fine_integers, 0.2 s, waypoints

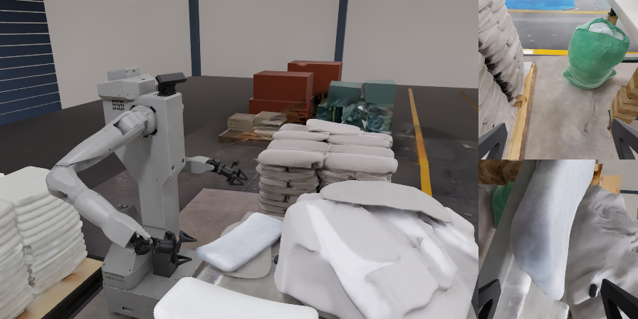R 458 -521 83, 75 58 -33, 25 20 95, 86. L 445 247 76, 93 -2 -37, -2 -100 1, 89. Head -22 46. Camera 1048 -1685 955, -29 89 -34, 95 31 0
45763,-52135,8270,9678,19859,14109,8645,44479,24672,7612,25884,-116,17513,8925,-3818,8059

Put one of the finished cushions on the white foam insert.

44645,-53271,10575,9822,19882,14009,9000,44492,24648,7613,25881,-111,17522,8924,-3817,8061
